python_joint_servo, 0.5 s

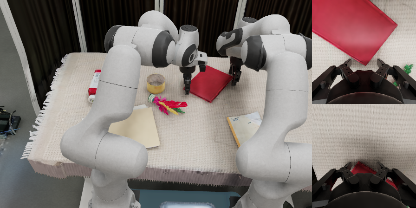R joints 0 48 1 -88 3 134 41, 697 -230 17, -3 6 -100, -100 -3 3, 85. L joints -15 43 -8 -97 4 140 20, 623 -5 16, -2 -4 -100, -100 -3 2, 85. Camera -516 67 1098, 68 5 -73, 7 -100 0
right.servo_j([0.000, 0.837, 0.024, -1.533, 0.059, 2.342, 0.722])
right.gripper.move(0.085)
left.servo_j([-0.256, 0.759, -0.136, -1.696, 0.071, 2.450, 0.345])
left.gripper.move(0.085)

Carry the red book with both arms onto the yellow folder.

right.servo_j([0.007, 0.841, 0.019, -1.542, 0.058, 2.383, 0.734])
left.servo_j([-0.259, 0.776, -0.133, -1.682, 0.073, 2.472, 0.339])
